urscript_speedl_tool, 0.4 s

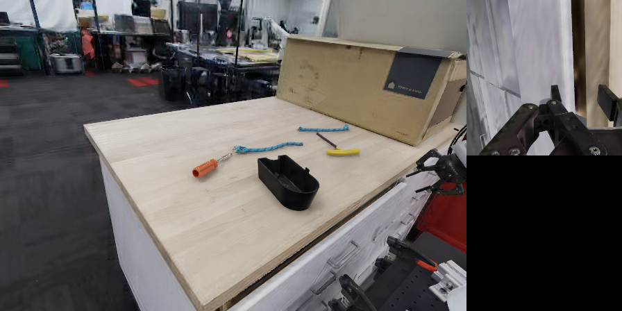R 586 387 639, -45 79 43, -44 -61 67, 47. Camera 385, 4 47 88, 100 -8 0

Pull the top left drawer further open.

speedl(in_tool([0.000, 0.001, 0.001, 0.00, 0.00, 0.00]), a=5)
rq_move(124)
